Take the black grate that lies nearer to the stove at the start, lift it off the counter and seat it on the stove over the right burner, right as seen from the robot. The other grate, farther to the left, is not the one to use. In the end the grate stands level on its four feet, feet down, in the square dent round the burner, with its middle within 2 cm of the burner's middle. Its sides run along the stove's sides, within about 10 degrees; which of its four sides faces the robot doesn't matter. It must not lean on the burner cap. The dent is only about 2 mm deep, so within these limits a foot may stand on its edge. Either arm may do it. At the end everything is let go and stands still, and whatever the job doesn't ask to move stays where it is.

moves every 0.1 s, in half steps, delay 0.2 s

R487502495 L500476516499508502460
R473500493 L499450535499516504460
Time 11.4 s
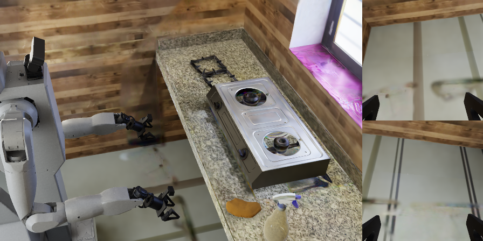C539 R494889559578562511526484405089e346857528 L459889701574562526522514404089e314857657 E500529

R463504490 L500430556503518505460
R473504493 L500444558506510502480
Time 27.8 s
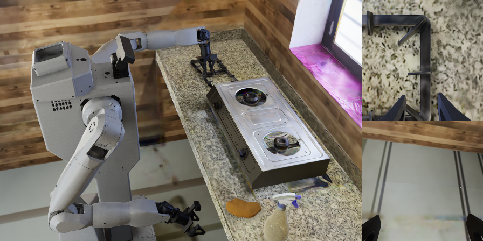C539 R524897544577562511526484405089e377841517 L538818751516592464408501460033e423775750 E500529

L499548498505500503500
L498544493
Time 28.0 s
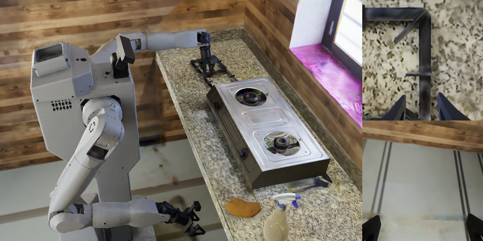C539 R524897544577562511526484405089e377841517 L538822751515594470408502460033e423776750 E500529

L498536493
L499530496
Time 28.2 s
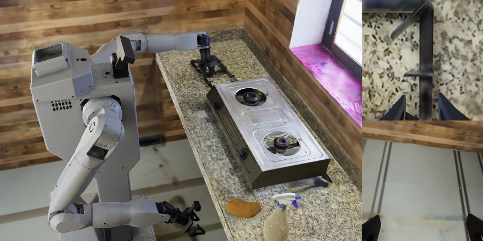C539 R524897544577562511526484405089e377841517 L538826751514595472408502460033e423777749 E500529

L500526498
L499522496
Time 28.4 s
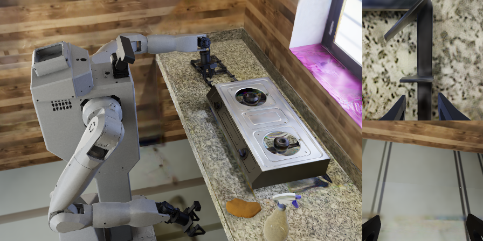C539 R524897544577562511526484405089e377841517 L538829751514595472408502460033e423778749 E500529

L499522496e502496500
L499522496e502496500
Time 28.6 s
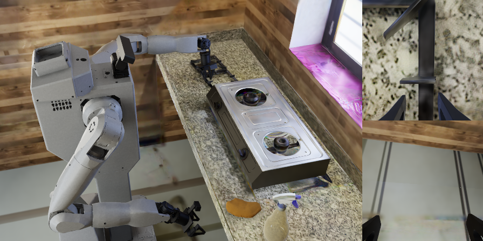C539 R524897544577562511526484405089e377841517 L538831751514595472408502460033e423778749 E500529

L500508502
L503500503
